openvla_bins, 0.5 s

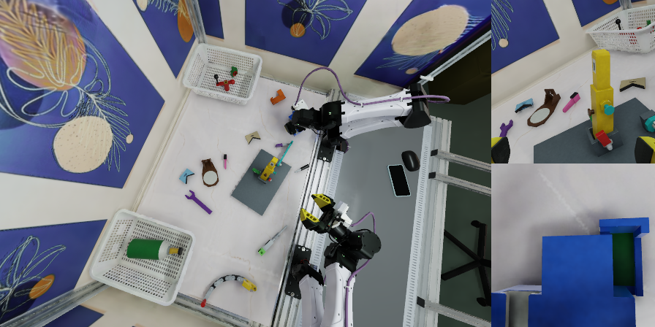R 251 -210 869, -20 -28 94, 85 -53 2, 92. L 220 140 619, -70 -68 20, 67 -55 50, 70. Camera 847, -1 -23 -97

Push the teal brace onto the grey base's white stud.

128 128 128 129 127 129 255 128 128 128 128 128 128 191
